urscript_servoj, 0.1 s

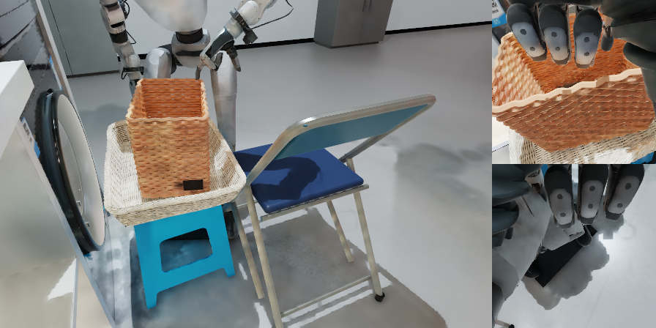R joints -1 -26 29 58 -17 -30 -24, -190 -142 167, -44 74 -51, -42 33 85, 90, tips -35 -58 129, -40 -171 116, -7 -90 78, 6 -95 73, 20 -99 74. L joints -8 84 21 -25 55 -47 6, 130 175 375, -20 13 -97, 34 -92 -20, 89, tips -15 48 139, -25 162 135, 3 91 84, 15 95 78, 26 99 74. Camera 894 293 615, -83 -6 -56, -7 100 0
servoj([-0.0176, -0.4595, 0.4993, 1.0070, -0.2902, -0.5159, -0.4107]) # right
rq_move(0) # right
set_thumb([-0.035, -0.058, 0.129]) # right
set_index([-0.040, -0.171, 0.116]) # right
set_middle([-0.007, -0.090, 0.078]) # right
set_ring([0.006, -0.095, 0.073]) # right
set_little([0.020, -0.099, 0.074]) # right
servoj([-0.1377, 1.4589, 0.3605, -0.4381, 0.9659, -0.8232, 0.1004]) # left
rq_move(0) # left
set_thumb([-0.015, 0.048, 0.139]) # left
set_index([-0.025, 0.162, 0.135]) # left
set_middle([0.003, 0.091, 0.084]) # left
set_ring([0.015, 0.095, 0.078]) # left
set_little([0.026, 0.099, 0.074]) # left

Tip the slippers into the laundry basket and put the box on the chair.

servoj([-0.1640, 1.5051, 0.4425, -0.5360, 1.0013, -0.8260, 0.0716]) # left
